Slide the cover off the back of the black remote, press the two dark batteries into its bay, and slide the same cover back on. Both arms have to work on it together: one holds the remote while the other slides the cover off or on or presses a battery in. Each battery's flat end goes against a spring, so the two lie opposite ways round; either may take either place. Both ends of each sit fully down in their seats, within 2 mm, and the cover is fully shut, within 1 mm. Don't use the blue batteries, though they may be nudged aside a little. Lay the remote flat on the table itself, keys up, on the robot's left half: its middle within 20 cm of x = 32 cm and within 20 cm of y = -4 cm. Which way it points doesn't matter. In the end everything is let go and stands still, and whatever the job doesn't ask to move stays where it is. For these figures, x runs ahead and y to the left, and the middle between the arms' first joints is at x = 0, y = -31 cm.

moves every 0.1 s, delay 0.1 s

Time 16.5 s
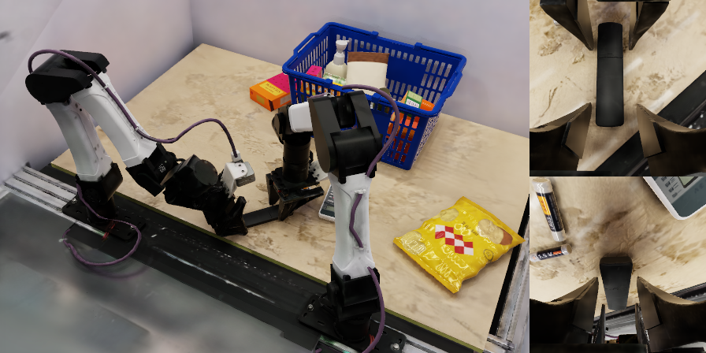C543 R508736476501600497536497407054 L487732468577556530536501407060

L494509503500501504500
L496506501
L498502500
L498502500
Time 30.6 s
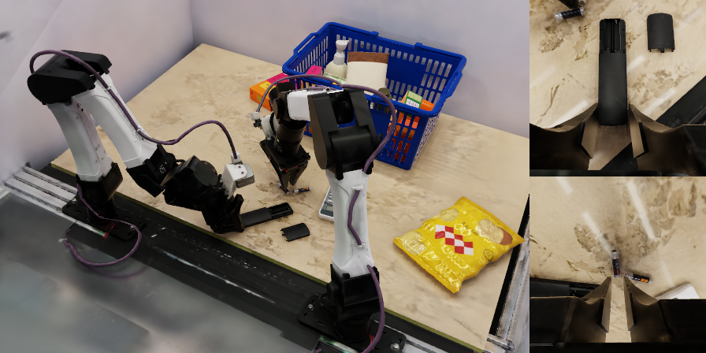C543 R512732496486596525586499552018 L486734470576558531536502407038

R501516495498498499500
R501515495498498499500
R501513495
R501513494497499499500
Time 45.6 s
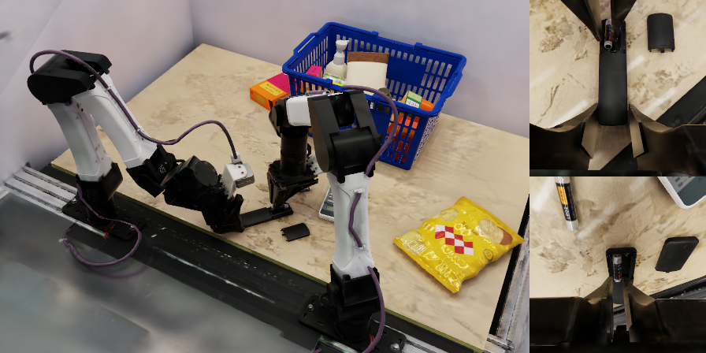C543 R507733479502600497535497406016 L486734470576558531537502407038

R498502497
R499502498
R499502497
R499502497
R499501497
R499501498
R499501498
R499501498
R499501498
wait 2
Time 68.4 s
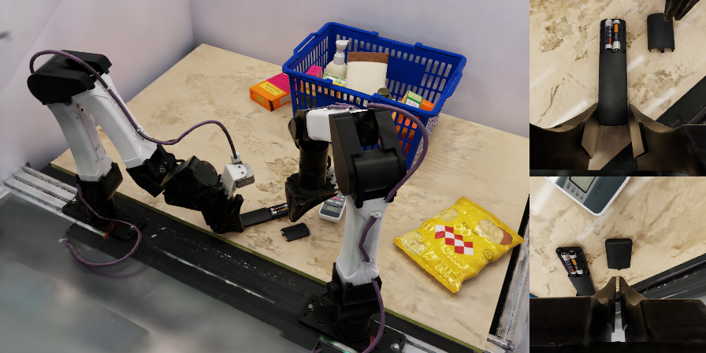C543 R516728462503600499536498407006 L486734470576558531536502407038

R501507496
R500505498
R500504499
R500502500
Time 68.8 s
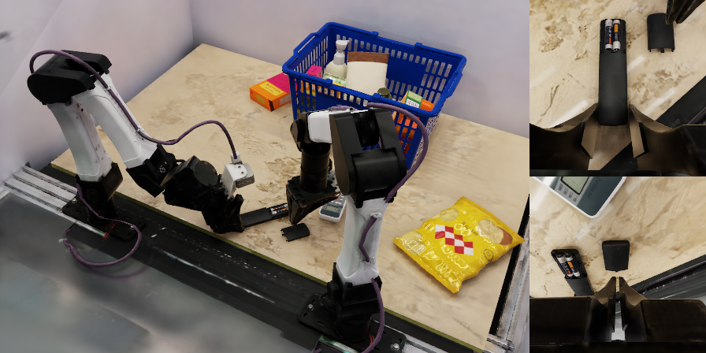C543 R517729462502600498536498407006 L486734470576558531536502407038

R500502499
R500502499
R500502499
R500502499
R500502499
R500502499
R500502499
hold
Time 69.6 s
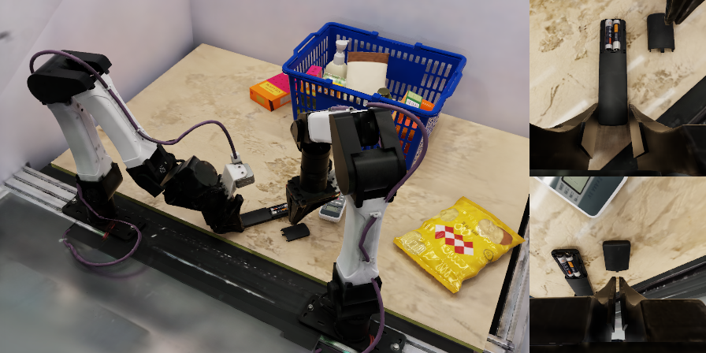C543 R517730462502600498536497407006 L486734470576558531536502407038

hold
hold
hold
R502504501500500500540
R503508502500500500540
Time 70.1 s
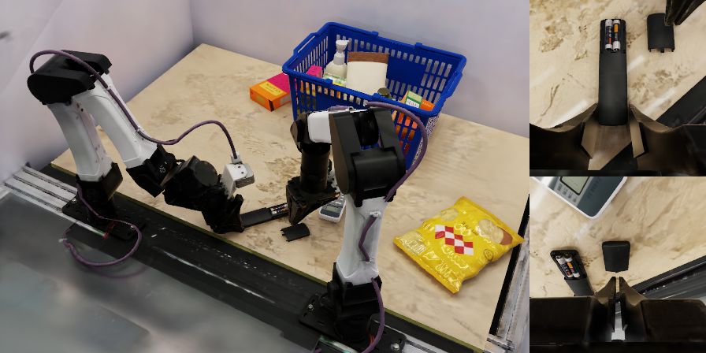C543 R517730462502600498536497407018 L486734470576558531536502407038

R503512502500500500536
R503514502500500500510
R502512503501500500506
R501511504
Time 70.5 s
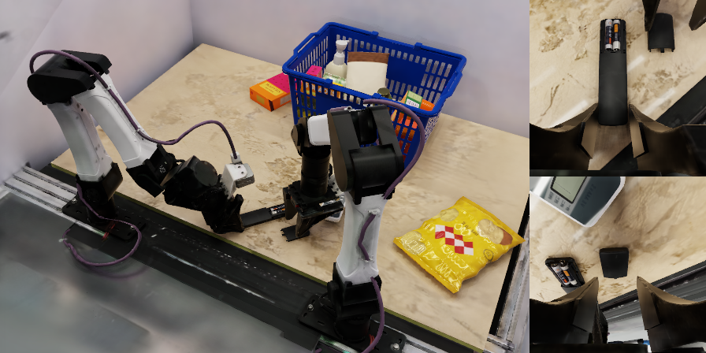C543 R517734461502600496535495407054 L486734470576558531536502407038

R501510504
R501510504
R501510503
R501506503
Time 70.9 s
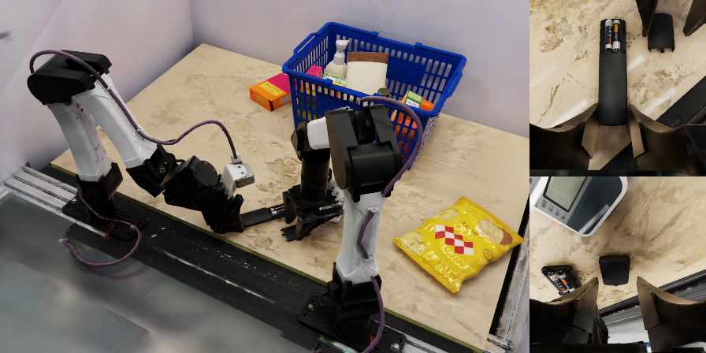C543 R517737461502600496535496407054 L486734470576558531536502407038

R501504503
R501501503
R501501503
R501501502
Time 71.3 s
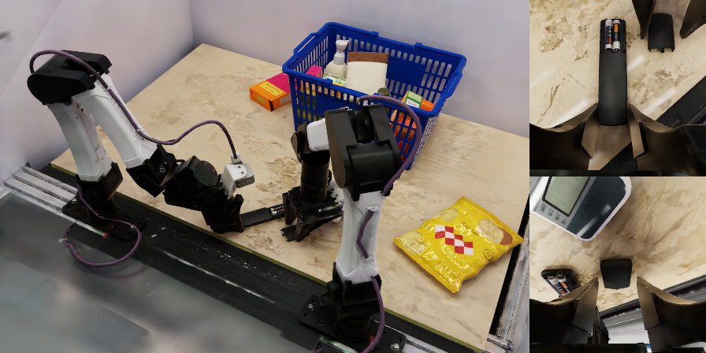C543 R517737462502600497535496406054 L486734470576558531536502407038

R502501501
hold
hold
hold
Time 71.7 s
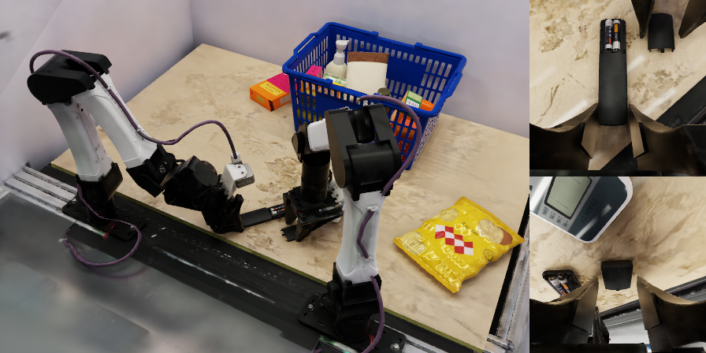C543 R517738462502600497535497406054 L486734470576558531536502407038

hold
hold
R500499500500500500460
R500499500500500500460
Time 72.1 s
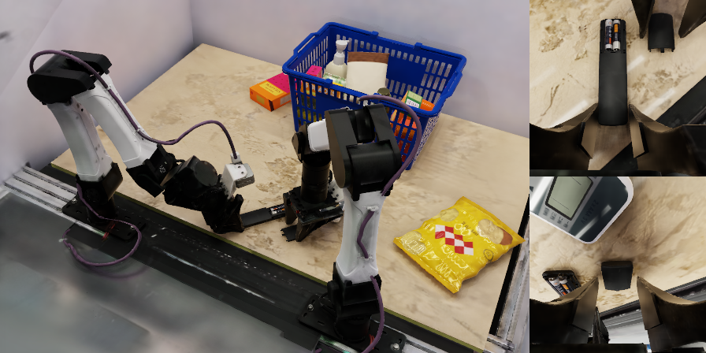C543 R517738462502600497536497407043 L486734470576558531536502407038

R500499500500500500460
R500499500500500500464
R500499500500500500464
R500499500500500500464
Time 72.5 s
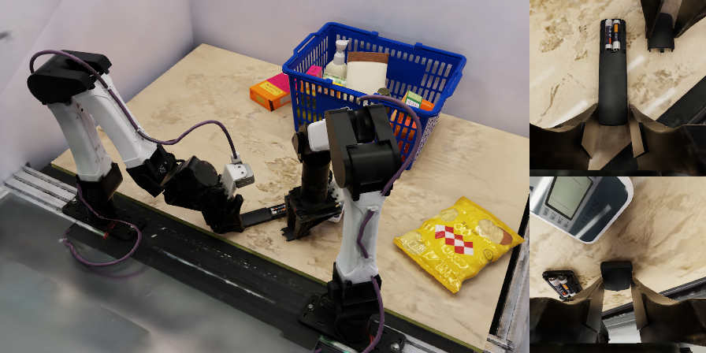C543 R517738462502600497536497407037 L486734470576558531536502407038

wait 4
R500493501
R500486501
R499469503
R498453506
R493448520
R490453528
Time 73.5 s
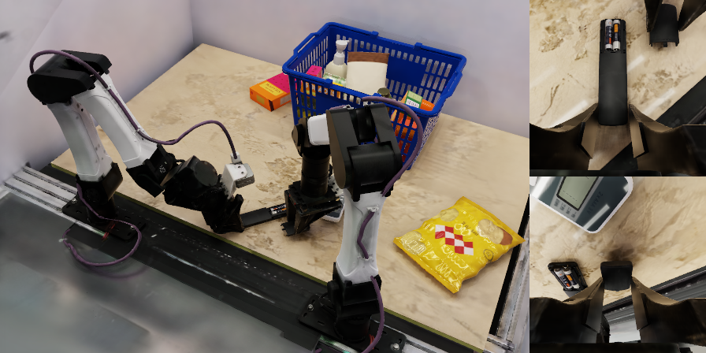C543 R517730465502600498536498407037 L486734470576558531536502407038

R491470520
R491492520497501499490
R490508518495501499490
R489511521496501499490
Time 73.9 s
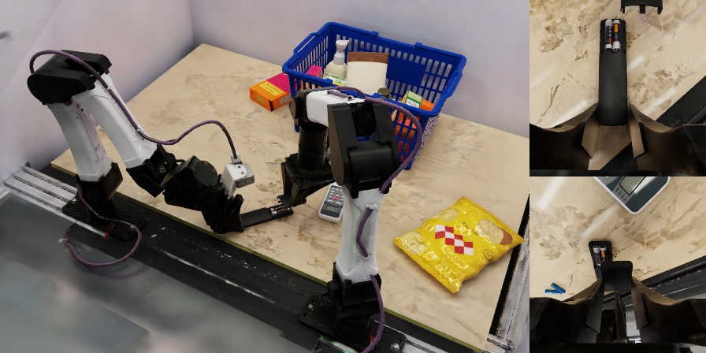C543 R515724473501600499536499407037 L486734470576558531536502407038

R489512519
R490512514
R491509510
R492509510
